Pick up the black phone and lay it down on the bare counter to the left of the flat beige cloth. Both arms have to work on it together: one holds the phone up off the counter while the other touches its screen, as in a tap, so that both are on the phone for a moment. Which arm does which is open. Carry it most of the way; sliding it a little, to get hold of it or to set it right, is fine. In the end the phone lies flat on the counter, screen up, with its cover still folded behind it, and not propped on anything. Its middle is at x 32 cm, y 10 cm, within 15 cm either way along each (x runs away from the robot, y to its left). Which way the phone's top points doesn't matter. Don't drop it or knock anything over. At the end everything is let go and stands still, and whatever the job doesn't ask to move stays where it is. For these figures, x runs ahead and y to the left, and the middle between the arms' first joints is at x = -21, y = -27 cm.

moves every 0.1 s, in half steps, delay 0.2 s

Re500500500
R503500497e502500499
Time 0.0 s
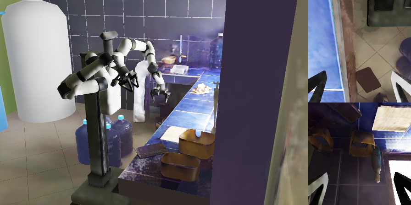C520 R476619634556581481531501595089e382617623 L512673732497600500406497535089e484586802

R508500493504502499500e505500496
R513500489506502498500e509500495
R518500485508502497500e510500492
R524496483509504497500e514498491
R529494479509506497500e517496488
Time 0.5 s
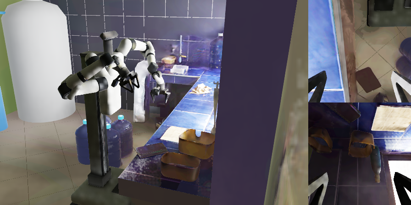C520 R477619634556581483530499595089e383616622 L512673732497600500406497535089e484586802

R531494479509504497500e519496487
R534496475511504496500e519496487
R537494474513506493500e521496486
R541496473513506493500e523494486
R543496472513506495500e524492485
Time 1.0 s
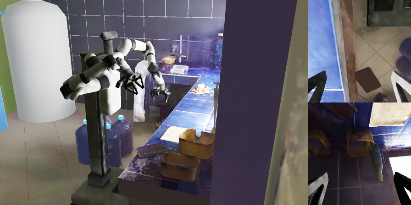C520 R485620628557581489534488593089e388616619 L512673732497600500406497535089e484586802

R545496471513506495500e528490484
R548496473511504496500e528488484
R549498472511504496500e528486484
R549498472511506494500e528484484
R550498474511506494500e527482486
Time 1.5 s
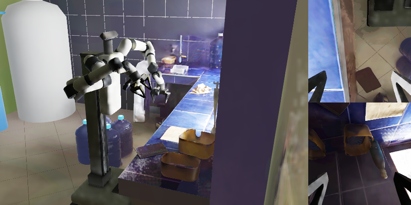C520 R497622622559581497536477590089e394613615 L512673732497600500406497535089e484586802

R550504474509506497500e531480485
R550506474508504497500e531478485
R549506476508504497500e531476487
R550508478508504497500e529474487
R546510480506502498500e528472490
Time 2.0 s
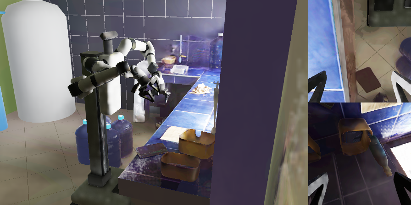C520 R509625617560580503539468586089e401609612 L512673732497600500406497535089e484586802

R542512481e526470491
R540512482501502497500e525468493
R535518485500502500500e523466494
R529520486e522464496
R525520487496500501500e518464498
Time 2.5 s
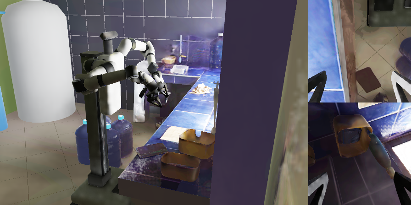C520 R519632614559581506540465585089e407602610 L512673732497600500406497535089e484586802

R519524487494498502500e519464500
R515524488494496502500e515464501
R509522490494496500500e512464504
R503524490492496501500e508464506
R495528493492494503500e506464506
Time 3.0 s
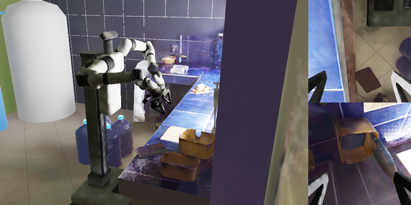C520 R522642613556583505538469587089e411594610 L512673732497600500406497535089e484586802

R489530487489492504500e505464507
R486526486489492504500e503464509
R481524490489492504500e501466510
R477524489488490502500e497468510
R471526491489488504500e495470510
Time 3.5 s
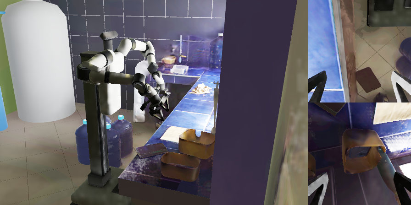C520 R517652612551586503533478592089e412586611 L512673732497600500406497535089e484586802

R464528487489490506500e495472510
R463524486489490506500e493472511
R461522486489490506500e491472512
R459522485489490506500e491474512
R459520487489488506500e489476512
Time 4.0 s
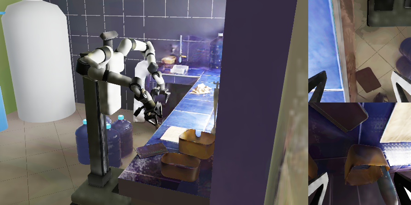C520 R507661612545589501524487596089e411579614 L512673732497600500406497535089e484586802

R459518485491488505500e489480512
R459516487491490505500e489482510
R460514489491490505500e489482510
R460512484493492505500e489484510
R464510483493494505500e491486510
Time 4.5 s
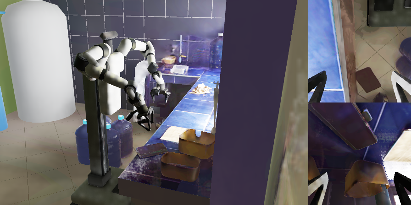C520 R497667611539592500514494599089e409575616 L512673732497600500406497535089e484586802

R469508485495494504500e492488507
R473508488495494504500e494492506
R480506490495496504500e495494504
R485504493e495494504
R487502492498498501500e497496503
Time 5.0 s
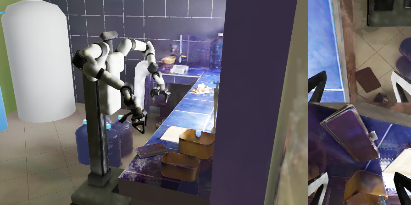C520 R489670609535594499509498600089e407572618 L512673732497600500406497535089e484586802

R493502492e498498501
R497498492
R497498492
R497500492
R500500494
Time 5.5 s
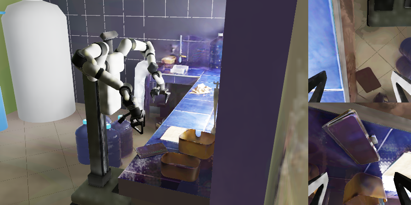C520 R487671609535594498507499600089e407571619 L512673732497600500406497535089e484586802

R498500494
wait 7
R501514496501492497500
R501526491501484496500
R497548486501474496500
R497558491502470495500
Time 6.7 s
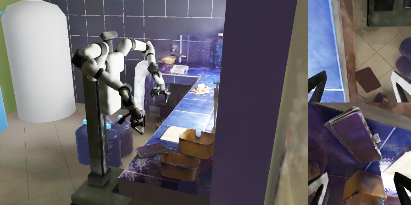C520 R487672605537593499502500600089e407572618 L512673732497600500406497535089e484586802

R497546499503480497500
R497538503503484497500
R502534499502482495500
R501532496503484497500
R503528501503486497500
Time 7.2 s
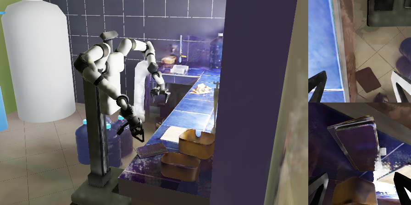C520 R486682602541591507483500599089e410578616 L512673732497600500406497535089e484586802

R505520502501490497500
R508514504501492497500
R509512501501492497500
R509512501501492497500
R507512502501492497500
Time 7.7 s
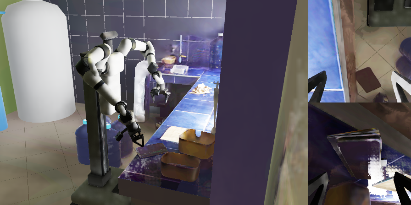C520 R485687601542590511474500597089e413581616 L512673732497600500406497535089e484586802

R506512504501492497500
R505512502503492497500e526494508
R503508503504494499500e526492508
R520490503
R527484505
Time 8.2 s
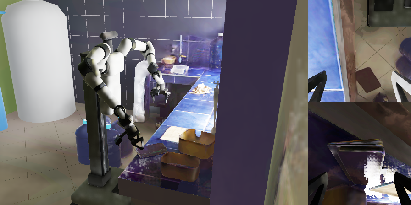C520 R482692600541590512470501595089e416582616 L512673732497600500406497535089e484586802

R513496508
R504500505
hold
hold
hold
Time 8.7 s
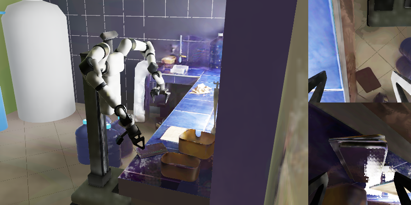C520 R486689600543589512470502595089e417581616 L512673732497600500406497535089e484586802

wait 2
R503504503500500500500
R506506504
R506510504
R505508502
R504508501501500502500
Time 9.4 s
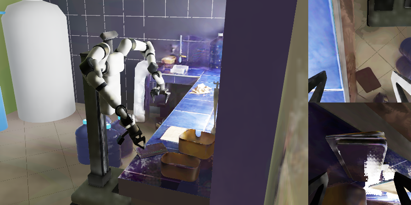C520 R487690602544589514469501595089e418582616 L512673732497600500406497535089e484586802

R504510499
R504512499e521500505
R500510500e519498506
R504506499
R510502499499498498500
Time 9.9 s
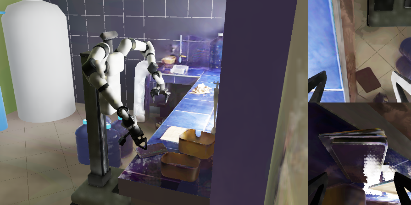C520 R488693603542589515469499595089e421583617 L512673732497600500406497535089e484586802

R506506500
R504506499
R501510497
R503512497
R503512497
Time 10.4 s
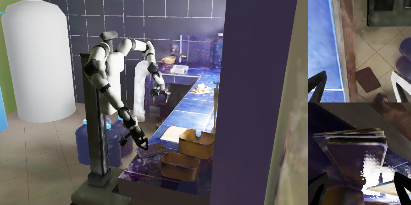C520 R490693604543589515468499595089e422584617 L512673732497600500406497535089e484586802

R502510499e517502505
R501510497e517502505
R499512496
R502512495
R498510494
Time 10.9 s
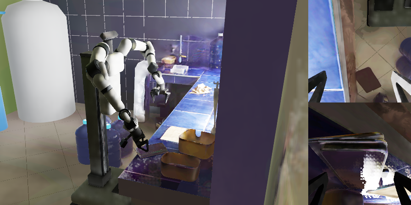C520 R491696605543589516468499595089e425585617 L512673732497600500406497535089e484586802

R498512494
R500512494
R501514496
R499512496
R501510496
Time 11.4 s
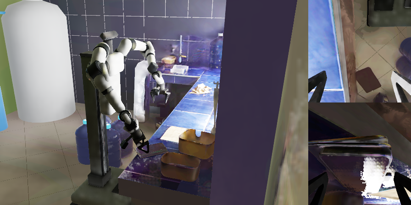C520 R491698605543589516468499595089e426587617 L512673732497600500406497535089e484586802

R500512494
R500510494
R498506494
R498502494
R500500494
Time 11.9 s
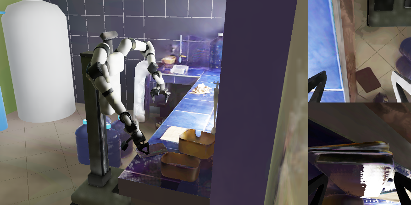C520 R491700605543589516468499595089e427588617 L512673732497600500406497535089e484586802

R500500494
R498500494
hold
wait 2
R499500498500500500460
R500500500501500502460
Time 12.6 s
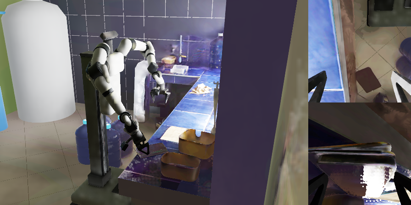C520 R491700604543589515468499595089e427588617 L512673732497600500406497535089e484586802

R499502503501498502460
R499502503500498500460
R499500503502500499460
hold
hold
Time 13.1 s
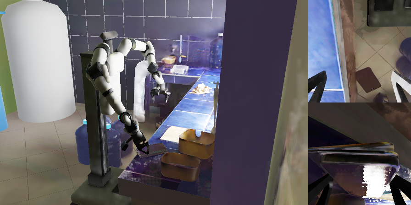C520 R491700604544589514469500595075e427588617 L512673732497600500406497535089e484586802

hold
hold
R499502503501500502514
R499502503501500502508
R499502503500500500507
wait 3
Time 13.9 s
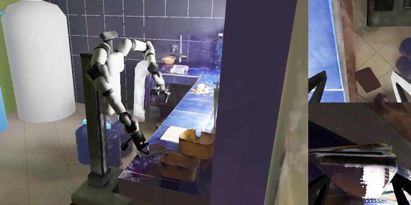C520 R491700604543589515468499595083e428588617 L512673732497600500406497535089e484586802

R501500497496490499500
R501500496493478498500
R504498499495484498460
R501498502500494500460
R503498501500498500460
R501498502500496500460
R501498502502498499460
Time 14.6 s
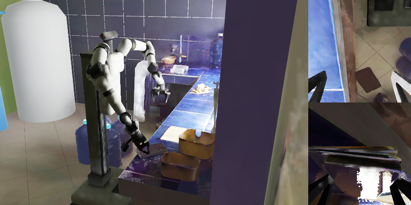C520 R491700604543589515461503592074e429588618 L512673732497600500406497535089e484586802

hold
hold
hold
hold
hold
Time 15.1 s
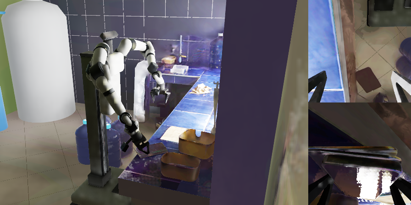C520 R491700604543589516460503592074e429587618 L512673732497600500406497535089e484586802

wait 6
R498474501500504500490 L509496497496502501500
R499448504500510500490 L517494494491504503500
R507434519500510500490 L524492496489502506487
R512434523497510499490 L526496501490502508487
R514438533498508501490 L524494496490504508494e497480497
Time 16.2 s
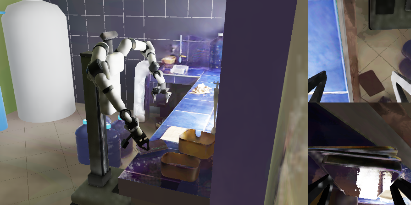C520 R492692606544589515463502593074e426582619 L515672730496600494407498538082e484585803

R516452545 L522494496489504506491e497478497
R521464552 L530488494489504504491
R525470559 L532484489486504503500
R515482537 L518492496492502503500
R516486539 L515496501493502505491
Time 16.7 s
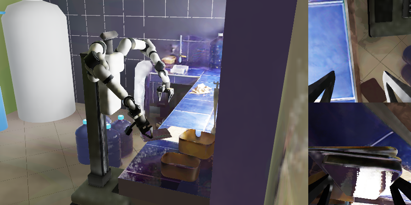C520 R497680618544589513467503594074e423573620 L521670728490598484409497542066e483583803

R521486554 L518494496490504508491
R529482575 L527492497489502506500
R522486550 L514496497493500505500
R525492546 L511496496493502505491
R528496556 L517494494490504508491
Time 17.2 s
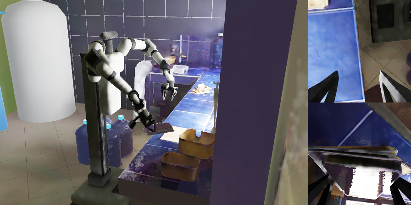C520 R502677630544589514466502594074e425571622 L527668727487596477410498544056e484583803

R534494573 L528492494487504507500
R526494555 L515496495493502505500
R524496549 L510496492493504505491
R524500555 L516494490489504506491
R532498573502496499490 L525492493487504507500
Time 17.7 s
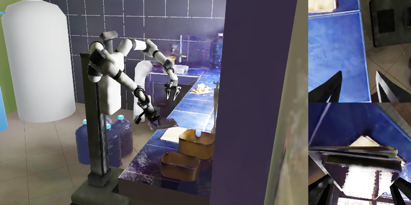C520 R508677641544589512468503595074e430572623 L531666726482594471412497547042e485584803

R521500560503494501490 L514498497491502505500
R519502553 L513496493491502505492
R523502558 L518494490489504506492
R533500575 L526490491487504507495
R521500560 L513496493491504505500
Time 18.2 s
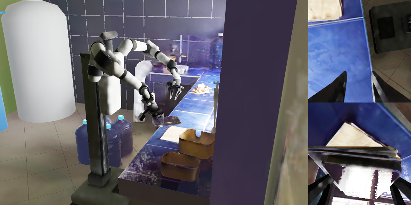C520 R514677654544589512468503595074e436573624 L537664725478590463413499549029e486586802

R517502553503496501490 L513498493493504505491
R520504557 L518494490489504506491
R530500572 L526490489487504507500
R521498554 L513496493491504505500
R520502546 L512498492491504505491
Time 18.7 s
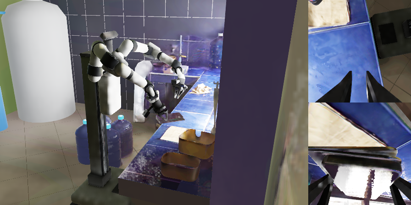C520 R521676670544589515466501594074e445576627 L542662723473586457415499552019e489590800

R524504551 L518494490489504506491
R533500569 L526492489487504507500
R520498557e527522512 L512496492491504505500
R517502549e526524512 L510504486493504505500
R522504551499500503490 L517510481491504505500
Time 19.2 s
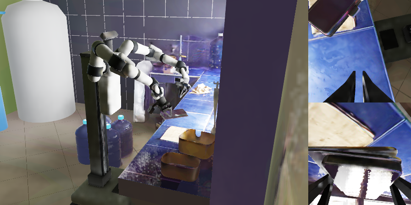C520 R527676682544589515466500594074e453579631 L547661722469582451416500554009e492594798

R529502570 L525510474487504507500
R521496558 L511510483491502505500
R517500549 L502518480497502503491
R520504546501498502490 L501520478498502501491
R524500551 L502522476
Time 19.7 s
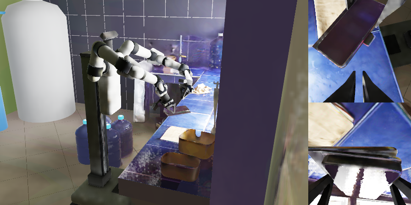C520 R533676695543589515466500594074e461584637 L551663718464577447417500556000e495601793

R515498554 L503520484
R510500535 L505514490
R511500524 L505510490
R509500520 L503510490
R508498523 L502510493
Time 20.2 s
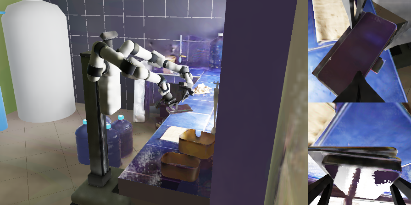C520 R537677704543589516465499594074e466587642 L551667714463576447418500557000e497604791

R505498520 L502508493e506496492
R505500515 L502508495e504496492
R504500511 L501506496
R502498512 L504498492
R503498514 L504500494
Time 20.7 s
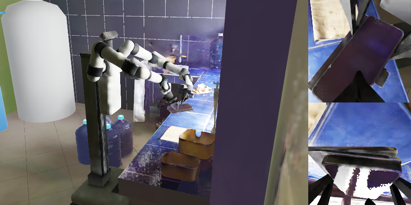C520 R539677707543589517465499594074e468588644 L550671714463576447418499557000e497605790

R505498513 L504502494
R503498509 L504500494
R500498506 L503498497
R501500502
hold
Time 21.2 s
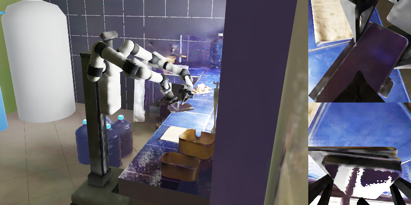C520 R540676709543589517465499594074e469589646 L551671712463576447418499557000e498605789

hold
R499498504
hold
hold
hold
hold
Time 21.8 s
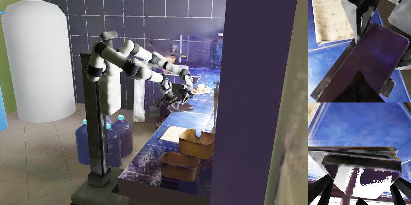C520 R540676710543589516465499594074e469589646 L551670712463576446418500557000e498605789

L502504499
L502508499
L501510497
L501510496
L501508496
L497510499
L498510501
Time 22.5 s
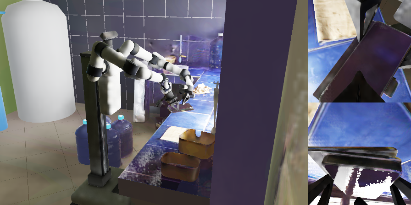C520 R540676710543589516465499594074e469589646 L552671712464576447418501557000e498606788

L498510501
L499510498
L499510498
L497510499
L497512499
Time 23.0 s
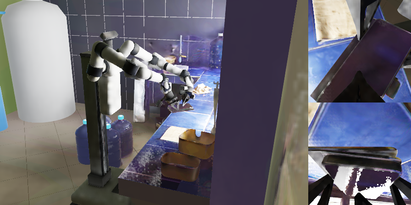C520 R540676710543589516465499594074e469589646 L552673712464576447418501557000e498607788

L500500500
hold
hold
hold
L498502501
L498504501
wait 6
L503480509
L507458519
R506504511 L510448541501500497514
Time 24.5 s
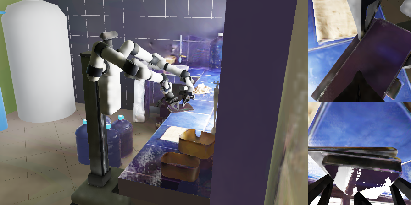C520 R540677709543589516465500594074e469589646 L552673712464576446418501557000e498606788

R511510524 L516444552502500495510
R513512531 L516452556502500495508
R515520541 L511470562502498495517
R519524548500500500490 L509482567504498494517
R522522556 L508488571507498495510
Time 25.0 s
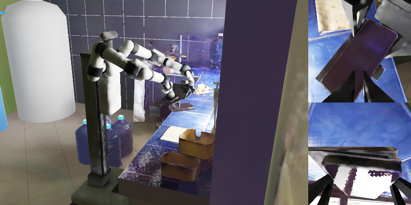C520 R543678715543589516466499594074e472592651 L555664724466578448417501555018e495600793

R520522557501498497490 L508488571507498495519
R524522555 L510488571505498496519
R523524553 L511488573505498496510
R523522558 L511488573504498494519
R519522559 L509490573505498496518
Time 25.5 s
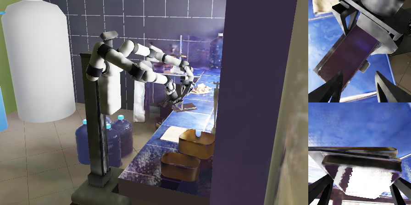C520 R549683727544588517466499594074e477598661 L557661740470582452416501554044e492595798

R518522562502498499490 L507492574507498495510
R516526556 L508492569507498495519e492480507
R510530547 L507492563505498496519e495482504
R506530536 L504494554504498499510
R502526531502498499490 L507488538503500497500
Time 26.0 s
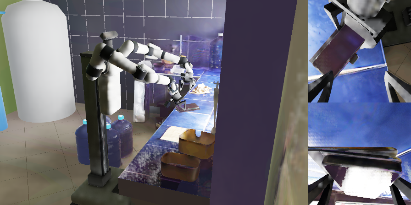C520 R556689739545588516466500594074e480604677 L559661760474586456414500551079e489591802

R502516525 L505490526
R500518517 L504494522501502497511
R501518510 L504496522501502497511
R498518507 L503496520501500497506
R499514509 L500496517
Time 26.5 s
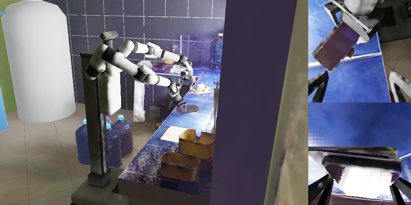C520 R557693743545588516465500594074e480607685 L561658767476587457413501550089e488590802

R501510508 L501496515
R500510506e498516501 L500498513
R500510506e499516498 L500498511501502497500
R497514503 L500500511e502490495
R494514502 L500498513e502490493
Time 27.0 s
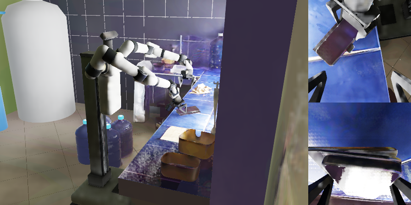C520 R558696744546587517466500594074e479609686 L561658770477587457413501549089e488589802

R495508504 L504496505
R496504506 L506490492
R498502505 L501494491
R498502505 L500496494
R497502503 L501496496
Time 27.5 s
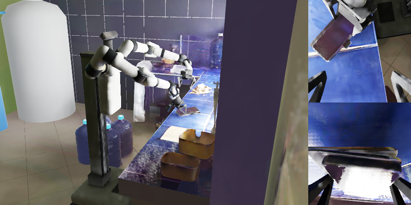C520 R557697744546587517466500594074e479610687 L561659773477588459413500549089e488589802

R497504503 L501498497
R497504499
hold
hold
R499506498
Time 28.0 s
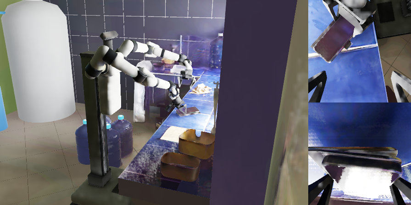C520 R557697744546587517465499594074e479610687 L561659773477588459413500550089e488589802

R499508498
R498508501
R499506503
R499506504
R501506504
R501506504
R502506506e499514496
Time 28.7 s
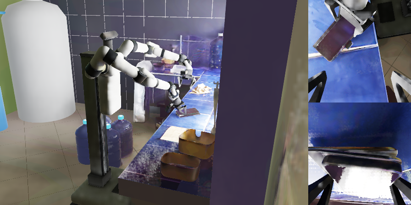C520 R557699744545588517465500594074e479611688 L561659773477588458413500550089e488589802

R502506506e498516494
R496510501
R500500500
R500500500500500500490
hold
